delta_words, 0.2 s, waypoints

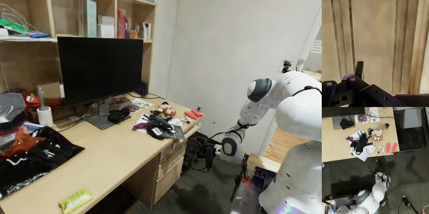R 293 732 1014, -78 25 58, -19 -97 16, 88. Camera 603, 4 42 91, 99 -11 0

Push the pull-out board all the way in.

R left 33 down 3 away 29 tipaway 0
